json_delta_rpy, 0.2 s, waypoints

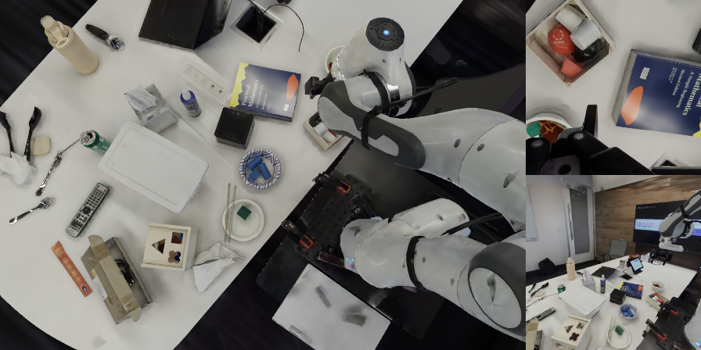R 337 -235 387, 14 -1 -99, 80 60 11, 82. Camera 258 185 1269, 10 -16 -98, -81 -58 1

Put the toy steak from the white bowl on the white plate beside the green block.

{"arm": {"position": {"x": 8.8, "y": -51.1, "z": -21.2}, "rotation": {"roll": -0.5, "pitch": 1.4, "yaw": -6.5}}}
